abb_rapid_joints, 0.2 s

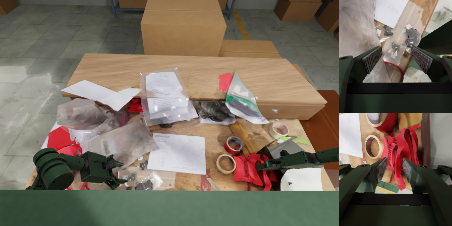R joints 93 -51 73 104 57 -78 -160, 349 -438 91, 13 39 -91, 3 -92 -39, 37. L joints -70 -90 134 -136 3 100 29, 318 205 106, 14 -37 -92, -92 -39 2, 68. Torso joints 319. Base. Head 0 54. Camera 115 0 849, 58 0 -81, 0 -100 1
T_ROB_R: MoveAbsJ [93.1,-50.8,73.4,104.2,57.3,-78.4,-160.1], vmax, fine, tool0;
T_ROB_R: g_MoveTo 36.7;
T_ROB_L: MoveAbsJ [-69.8,-90.2,133.7,-135.5,2.7,100.3,28.6], vmax, fine, tool0;
T_ROB_L: g_MoveTo 68.3;
Set_torso [318.9];
Set_base [0.0,0.0,0.0];
Set_head [0.0,54.3];

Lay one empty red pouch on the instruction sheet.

T_ROB_R: MoveAbsJ [92.6,-48.7,71.6,104.5,58.5,-75.2,-159.3], vmax, fine, tool0;
T_ROB_R: g_MoveTo 29.1;
T_ROB_L: MoveAbsJ [-77.1,-93.1,134.3,-135.5,4.1,110.4,23.9], vmax, fine, tool0;
T_ROB_L: g_MoveTo 70.1;
Set_base [0.0,0.0,-0.1];
